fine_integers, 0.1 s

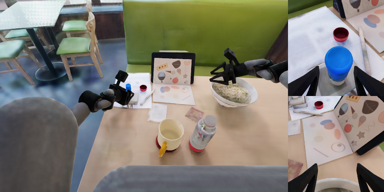R 613 -272 139, 32 77 -56, 92 -38 0, 57. L 571 139 65, 70 -46 -54, -55 -84 1, 51. Base. Camera 64 60 565, 70 0 -72, 0 -100 0
61342,-27163,13852,-19841,-13246,-10596,5683,57061,13926,6531,24336,-7192,13209,5133,0,0,0

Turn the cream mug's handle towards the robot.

61352,-27179,13856,-19851,-13239,-10611,5768,56114,14602,8349,24135,-7288,13422,5238,1,0,-6
